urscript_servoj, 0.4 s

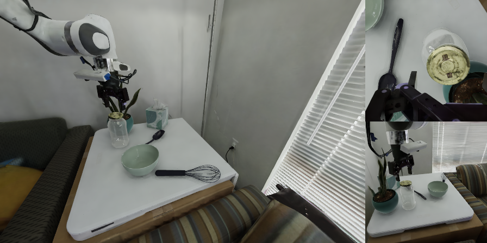R joints 11 52 13 -66 -11 117 9, 719 258 207, 0 0 -100, -25 97 0, 88. Camera 403 -304 439, 77 46 -45, 53 -85 5
servoj([0.1989, 0.9152, 0.2294, -1.1505, -0.1994, 2.0408, 0.1593])
rq_move(1)

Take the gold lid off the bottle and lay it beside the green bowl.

servoj([0.1984, 0.9062, 0.2279, -1.1669, -0.1955, 2.0473, 0.1598])
rq_move(0)
